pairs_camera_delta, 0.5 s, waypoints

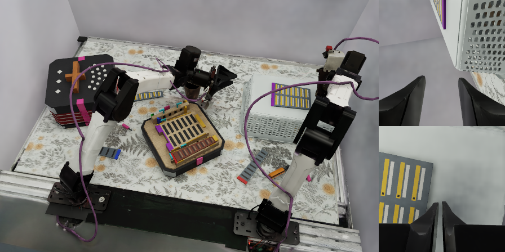R 466 -123 1121, 2 -17 98, 100 3 -1, 3. L 155 -168 1144, 95 29 10, -25 52 82, 33. Camera 988, 1 -57 -82

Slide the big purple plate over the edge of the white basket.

R: position x=-4 y=+10 z=+13 rotation rx=+0.0 ry=+0.2 rz=+0.2 grip=-1 | L: position x=-1 y=-2 z=+0 rotation rx=+0.1 ry=-0.2 rz=-0.2 grip=+1
